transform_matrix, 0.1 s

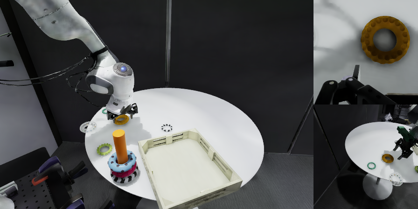R 542 152 44, 14 39 -91, 94 -34 0, 88. Camera 185 -484 536, 60 63 -49, 72 -69 0
matrix: 0.306 0.941 0.144 0.542 0.857 -0.338 0.390 0.152 0.416 0.004 -0.910 0.044; gripper: 0.088

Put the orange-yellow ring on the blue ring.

matrix: 0.318 0.937 0.142 0.547 0.849 -0.348 0.397 0.160 0.421 -0.006 -0.907 0.035
